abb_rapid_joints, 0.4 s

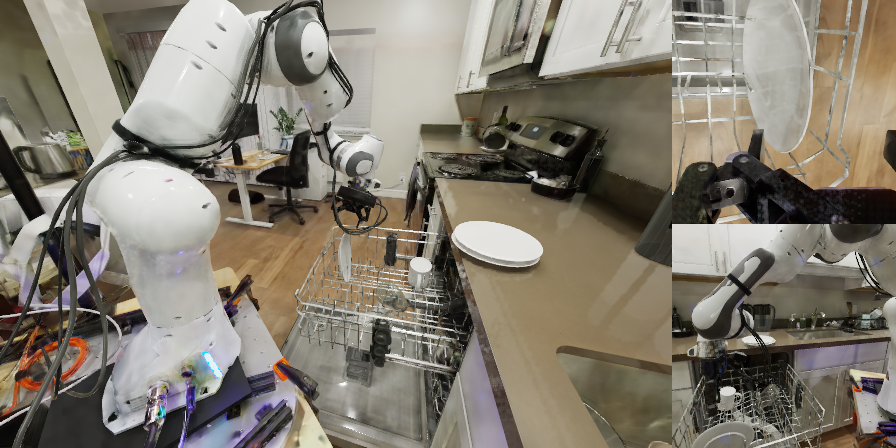R joints 17 36 4 -104 18 136 -34, 571 267 -79, -16 22 -96, -65 72 27, 83. Camera 26 -415 358, 52 72 -45, 81 -59 0
MoveAbsJ [16.8,36.3,4.4,-104.5,17.5,135.9,-33.7], vmax, fine, tool0;
g_MoveTo 82.6;

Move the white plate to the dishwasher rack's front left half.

MoveAbsJ [17.1,32.3,3.2,-106.7,16.5,132.5,-31.8], vmax, fine, tool0;
g_MoveTo 83.4;
